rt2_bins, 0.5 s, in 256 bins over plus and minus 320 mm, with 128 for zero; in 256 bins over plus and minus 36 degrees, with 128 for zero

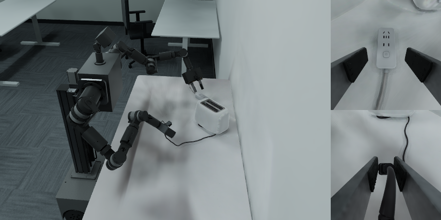R 433 -112 95, 46 49 -74, 73 -69 0, 25. L 596 483 71, 44 -47 -76, -73 -68 0, 65. Camera 543 -1561 1262, -8 82 -56, 99 10 0

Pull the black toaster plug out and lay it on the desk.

0 128 128 128 128 128 128 255 128 128 137 128 128 128 154
